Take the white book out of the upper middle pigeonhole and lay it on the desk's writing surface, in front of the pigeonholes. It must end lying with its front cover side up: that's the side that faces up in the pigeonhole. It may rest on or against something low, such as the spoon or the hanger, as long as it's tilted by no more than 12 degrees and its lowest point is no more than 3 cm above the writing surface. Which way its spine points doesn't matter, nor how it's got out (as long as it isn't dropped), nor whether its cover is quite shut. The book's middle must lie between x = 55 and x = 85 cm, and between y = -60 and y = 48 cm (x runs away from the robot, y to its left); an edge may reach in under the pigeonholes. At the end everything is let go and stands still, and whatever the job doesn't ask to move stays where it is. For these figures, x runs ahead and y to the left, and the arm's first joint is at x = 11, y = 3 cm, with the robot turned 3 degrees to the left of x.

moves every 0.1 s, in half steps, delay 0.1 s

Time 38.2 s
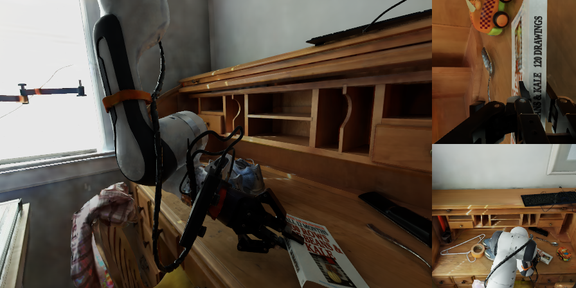C512 R535563331584538461460591503018e439428342

R497500501505502503507
R497500501509502508520
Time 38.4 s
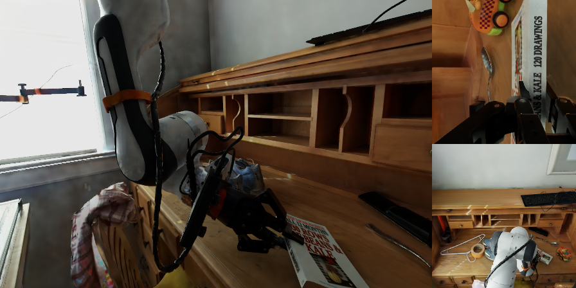C512 R535563331584539461459591504024e439428342

R497498498514502512514
R495496497516502513523
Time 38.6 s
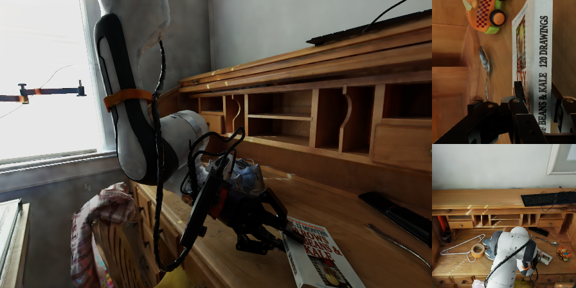C512 R535565332583542462457590506036e439428342

R493492496516502513514
R481490500512502510515
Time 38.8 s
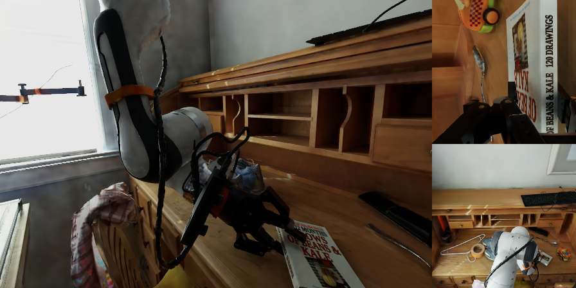C512 R535565332581546464454588510045e439427341

R471490505510500507508
R455490513507500504500
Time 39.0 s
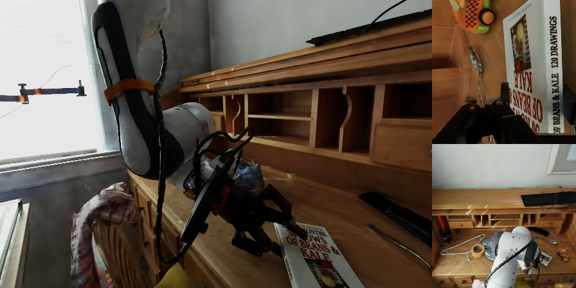C512 R534565332580548464453587512052e438427340

R442492519
R435476522503500502505
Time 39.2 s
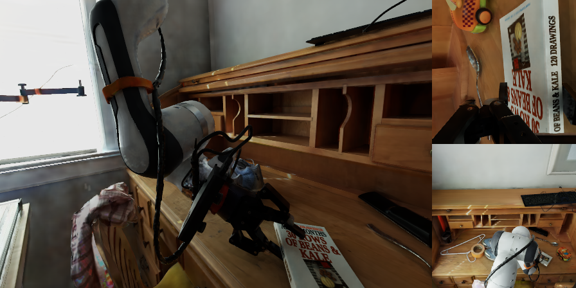C512 R532565333580550465452587513053e437426340

R432458522502500501505
R439416520500502500518
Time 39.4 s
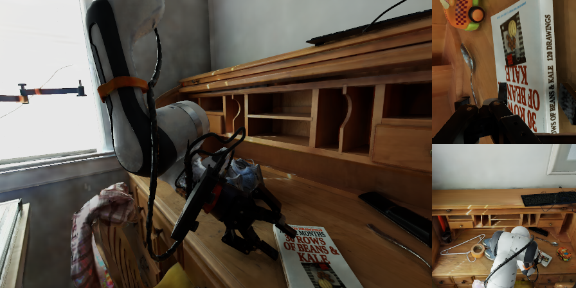C512 R529565335579551467451586514059e435424340

R442380515499502497514
R446360512498502499524
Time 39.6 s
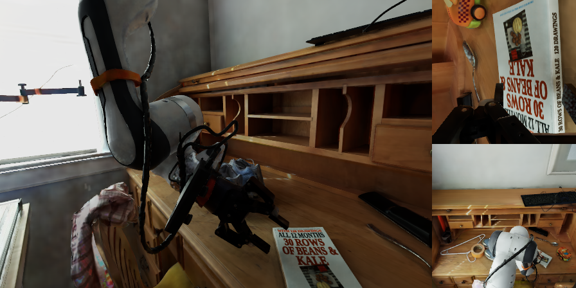C512 R526559336580550467452586515070e431420340

R447356508497502501514
R450380503494502501515
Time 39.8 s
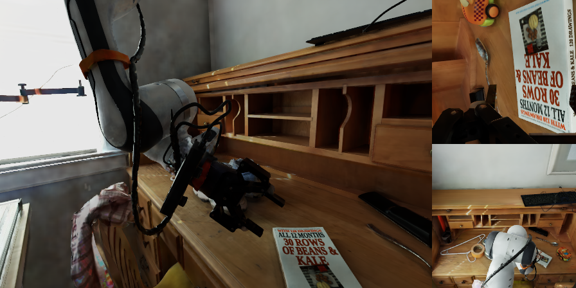C512 R525550338580550467453587516079e424414339

R455410499493500503508
R459448497493500503500
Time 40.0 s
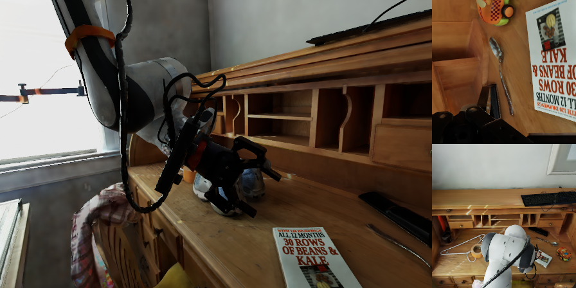C512 R524543338580550467453587516086e419411338

R467476495495500504500
R473492494495502504500
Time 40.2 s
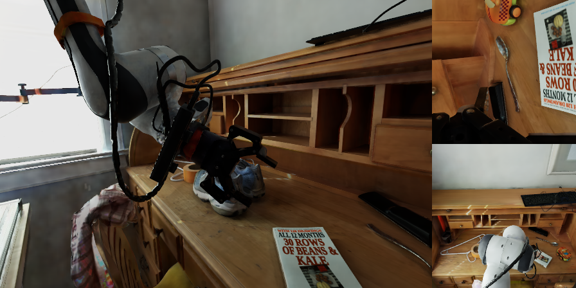C512 R522539338581549467453587516088e415408337

R477498495494502506500
R479496496495502504500
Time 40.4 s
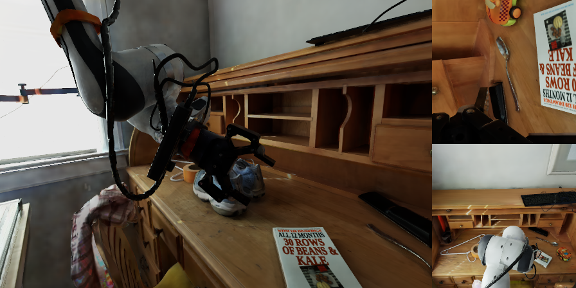C512 R522539338580549467453587516088e414408337

R481496497495500504500
R484494499
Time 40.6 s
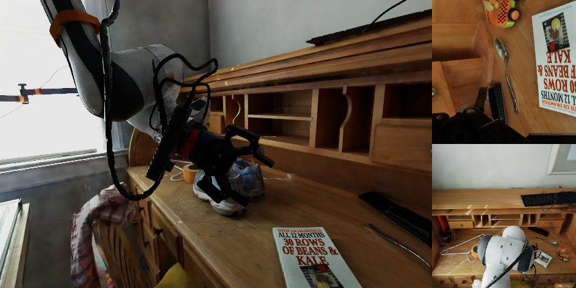C512 R521539338580550466452587515088e414408337

R488492499
R494492498
